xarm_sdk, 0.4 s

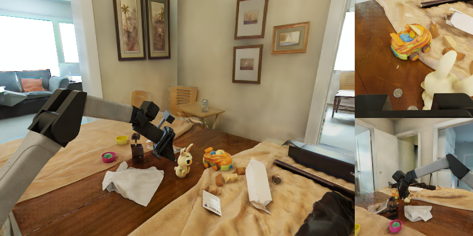R 585 99 54, 68 -43 -60, -50 -86 5, 15. Camera 126 -466 437, 63 72 -29, 76 -65 0
arm.set_servo_cartesian([584.9, 98.8, 53.8, 175.1, -53.0, -26.3])
arm.set_gripper_position(177)

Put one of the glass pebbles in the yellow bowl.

arm.set_servo_cartesian([575.9, 113.5, 143.9, 178.9, -54.5, -22.2])
arm.set_gripper_position(0)
